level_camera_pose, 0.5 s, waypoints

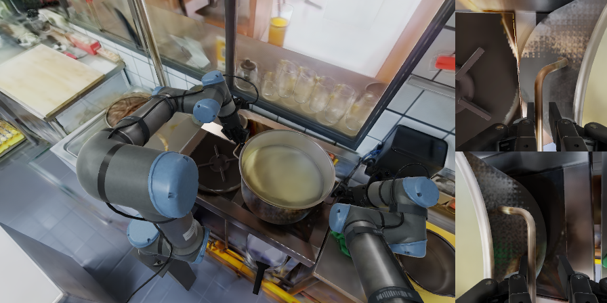R 400 819 390, -26 89 37, 76 42 -49, 32. L 56 805 622, 35 91 -22, 76 -42 -50, 16. Camera 1006, 0 81 59, 100 0 0
R600705348474589537576542451032 L514701405535591478576458450016

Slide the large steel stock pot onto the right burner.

R599705348474589537576542450032 L513701406536591477576458450015
